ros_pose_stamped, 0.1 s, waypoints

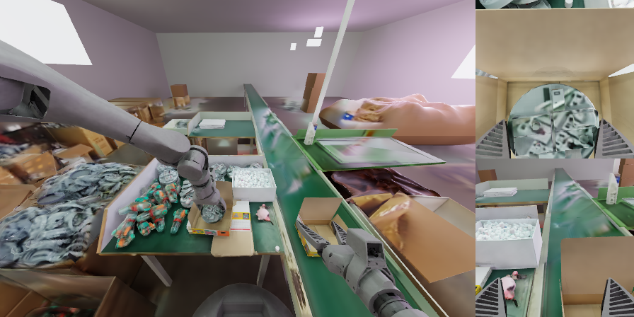R 335 -254 187, 92 1 -40, -1 -100 -4, 119. L 460 144 106, 25 -2 -97, -9 -100 0, 106. Base. Camera 48 25 653, 84 0 -54, 0 -100 0
right_pose: {position: {x: 0.3348, y: -0.2542, z: 0.1872}, orientation: {x: -0.837, y: 0.014, z: -0.547, w: 0.014}}
right_gripper: {position: 0.1185}
left_pose: {position: {x: 0.4599, y: 0.1441, z: 0.1064}, orientation: {x: 0.991, y: -0.047, z: 0.124, w: 0.007}}
left_gripper: {position: 0.1059}
base: {forward: 0.0000, left: 0.0000, turn_left: 0.000}

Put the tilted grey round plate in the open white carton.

right_pose: {position: {x: 0.3346, y: -0.2542, z: 0.1873}, orientation: {x: -0.837, y: 0.014, z: -0.547, w: 0.014}}
left_pose: {position: {x: 0.4637, y: 0.1445, z: 0.0962}, orientation: {x: 0.991, y: -0.052, z: 0.120, w: 0.007}}
left_gripper: {position: 0.0988}
base: {forward: -0.0001, left: 0.0000, turn_left: 0.000}
